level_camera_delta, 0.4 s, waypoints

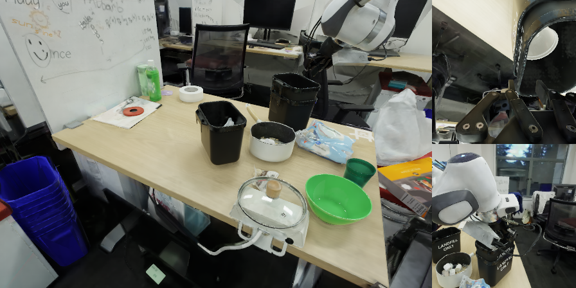R 377 242 883, -22 82 53, -96 -7 -28, 40. Camera 484, 1 56 83, 100 -2 0

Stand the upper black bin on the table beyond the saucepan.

R500539502501499498494
